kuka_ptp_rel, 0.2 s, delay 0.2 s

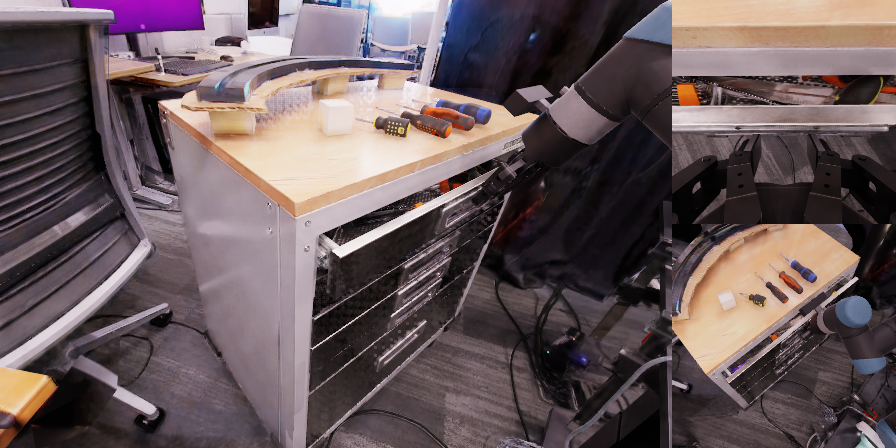R joints -191 -81 148 -183 -85 -11, 437 75 -68, 44 1 -90, 2 -100 0, 42. Camera 243 613 186, 60 -57 -56, -65 -76 8

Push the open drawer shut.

PTP_REL {A1 0.28, A2 2.15, A3 -0.98, A4 -2.80, A5 0.17, A6 0.38}
GRIP(41.7)
